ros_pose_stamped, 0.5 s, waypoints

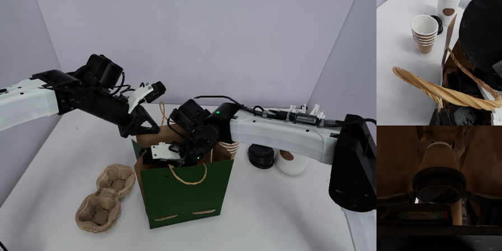R 235 63 149, -13 58 -81, -97 -25 -2, 77. L 309 96 262, 20 -75 -64, -91 -37 15, 2. Camera -149 14 676, 75 -1 -66, 2 -100 3
right_pose: {position: {x: 0.2355, y: 0.0627, z: 0.1490}, orientation: {x: -0.753, y: 0.579, z: 0.241, w: 0.199}}
right_gripper: {position: 0.0767}
left_pose: {position: {x: 0.3086, y: 0.0955, z: 0.2616}, orientation: {x: 0.769, y: -0.477, z: 0.310, w: 0.292}}
left_gripper: {position: 0.0024}

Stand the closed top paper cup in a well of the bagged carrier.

right_pose: {position: {x: 0.2303, y: 0.0641, z: 0.1374}, orientation: {x: -0.756, y: 0.580, z: 0.243, w: 0.185}}
right_gripper: {position: 0.0748}
left_pose: {position: {x: 0.3092, y: 0.0957, z: 0.2617}, orientation: {x: 0.770, y: -0.475, z: 0.311, w: 0.292}}
left_gripper: {position: 0.0009}
